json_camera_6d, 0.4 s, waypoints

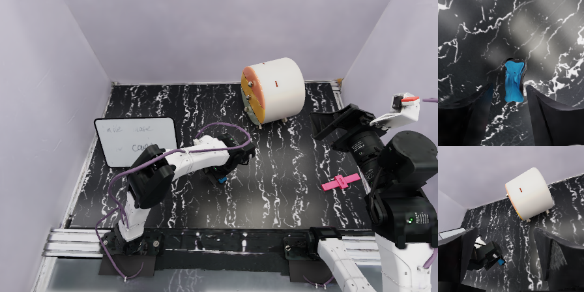R 262 -64 547, -12 -80 58, 89 17 42, 87. L -12 101 888, -34 13 93, 74 -57 35, 53. Camera 865, -2 -50 -87
{"right": {"position": [0.262, -0.064, 0.547], "rotation": [0.435, -0.571, -0.697, 0.892, 0.166, 0.421], "gripper": 0.087}, "left": {"position": [-0.012, 0.101, 0.888], "rotation": [-0.581, -0.808, -0.096, 0.739, -0.574, 0.353], "gripper": 0.053}}

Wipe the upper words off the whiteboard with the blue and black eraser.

{"right": {"position": [0.262, -0.064, 0.547], "rotation": [0.435, -0.570, -0.697, 0.892, 0.165, 0.421], "gripper": 0.087}, "left": {"position": [-0.007, 0.110, 0.908], "rotation": [-0.593, -0.799, -0.098, 0.737, -0.587, 0.335], "gripper": 0.054}}
